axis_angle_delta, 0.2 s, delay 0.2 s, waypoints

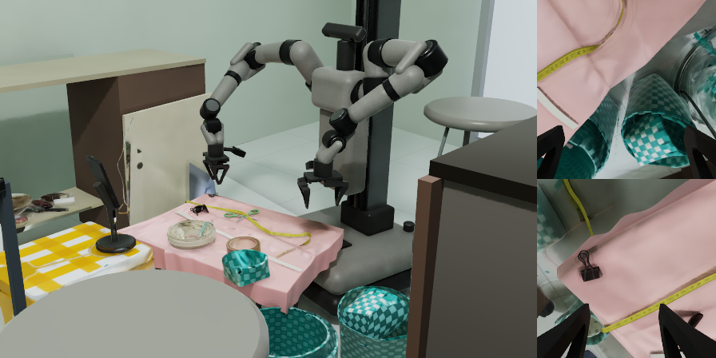R 311 -302 82, 0 0 -100, 13 99 0, 53. L 244 222 152, 0 -1 -100, -94 34 -1, 89. Camera 1285 1516 832, -52 -78 -34, -83 55 0

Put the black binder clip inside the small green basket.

right position: 0.0 -3.4 -2.7; rotation: 0.02 0.05 1.00 16.7; gripper: 4.7
left position: -0.1 0.1 0.0; rotation: 0.87 0.36 0.34 0.6; gripper: 8.9
